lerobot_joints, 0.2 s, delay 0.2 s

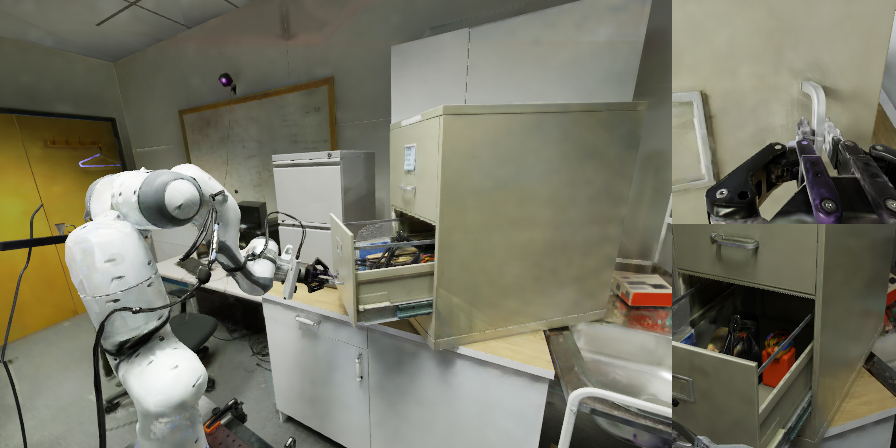R joints -4 -6 16 -143 -99 125 45, 569 -45 219, 65 -69 -30, -21 22 -95, 12. Camera -171 -557 638, 81 54 -23, 54 -84 -5
{"j1.pos": -3.7, "j2.pos": -5.8, "j3.pos": 16.4, "j4.pos": -142.7, "j5.pos": -99.1, "j6.pos": 124.8, "j7.pos": 44.8, "grip.pos": 15}

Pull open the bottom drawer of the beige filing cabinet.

{"j1.pos": -1.1, "j2.pos": -10.3, "j3.pos": 18.9, "j4.pos": -147.1, "j5.pos": -95.6, "j6.pos": 122.9, "j7.pos": 46.3, "grip.pos": 0}
